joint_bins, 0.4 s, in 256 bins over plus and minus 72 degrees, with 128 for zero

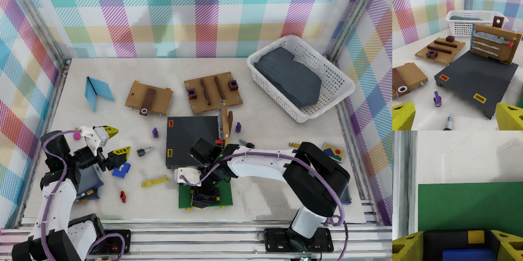R joints 54 97 53 -29 -26 -29, 136 8 44, -21 46 -86, 97 2 -23, 52. L joints 17 55 23 -1 68 31, 259 224 188, 58 -78 -21, -80 -60 1, 69. Camera -159 -6 967, 50 1 -87, -1 -100 -1

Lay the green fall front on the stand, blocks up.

128 120 160 89 128 128 31 128 128 128 128 128 128 191
